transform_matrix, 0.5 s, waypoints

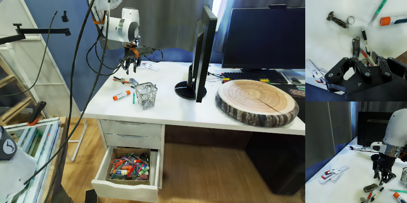R 435 566 97, -5 14 -99, -96 -29 1, 47. Camera 311 -322 500, 23 78 -58, 96 -29 0
matrix: 0.289 -0.956 -0.049 0.435 -0.946 -0.293 0.139 0.566 -0.148 0.006 -0.989 0.097; gripper: 0.047

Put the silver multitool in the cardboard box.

matrix: 0.272 -0.961 -0.051 0.457 -0.946 -0.276 0.167 0.583 -0.175 0.003 -0.985 0.092; gripper: 0.046
